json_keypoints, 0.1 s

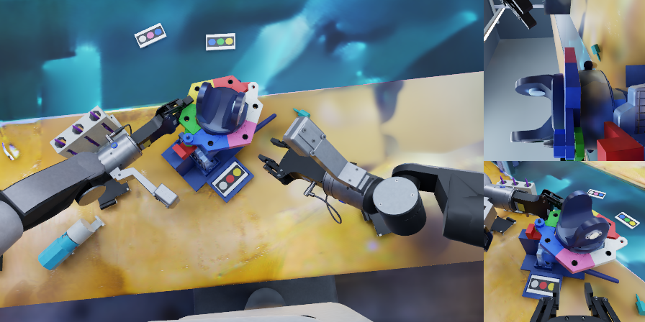R 342 -48 167, 53 64 -56, 75 -67 -4, 32. L 477 111 120, 58 -81 -11, -5 10 -99, 14. Camera 151 -13 854, 25 3 -97, -9 -99 -6
{"right": {"points": [278.0, -124.3, 234.3, 322.9, -30.9, 168.5, 361.4, -65.4, 166.2]}, "left": {"points": [407.1, 208.1, 132.8, 476.1, 113.1, 102.9, 477.9, 109.8, 136.6]}}

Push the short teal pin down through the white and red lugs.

{"right": {"points": [280.3, -145.9, 222.4, 327.2, -53.5, 156.5, 365.4, -88.8, 154.8]}, "left": {"points": [407.1, 208.1, 132.9, 476.5, 112.5, 109.8, 477.6, 110.5, 129.7]}}
